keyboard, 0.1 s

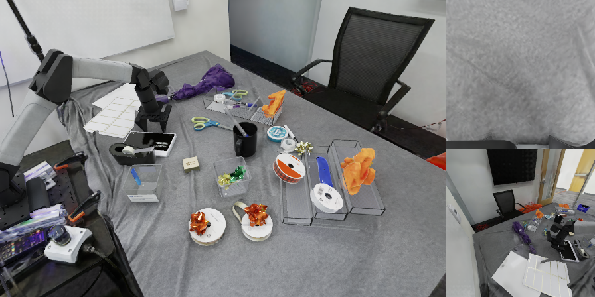R -311 610 787, 3 99 17, 99 0 -15, 73. Camera 623, -4 67 74, 100 6 0

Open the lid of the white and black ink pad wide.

> r11 s4 k1
